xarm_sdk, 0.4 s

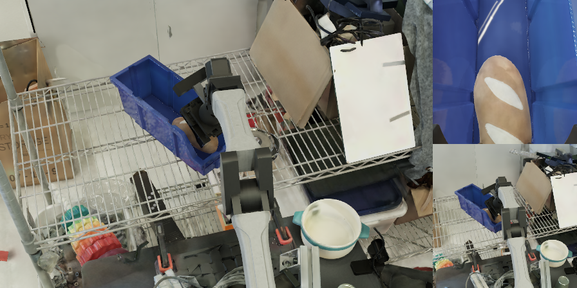R 580 -10 73, 45 27 -85, 51 -86 0, 43. Camera -358 177 1116, 65 -15 -74, -22 -98 0
arm.set_servo_cartesian([580.1, -10.2, 72.6, 179.7, -31.7, 31.1])
arm.set_gripper_position(499)

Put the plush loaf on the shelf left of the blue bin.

arm.set_servo_cartesian([582.5, -9.0, 78.0, 179.8, -32.4, 31.0])
arm.set_gripper_position(0)
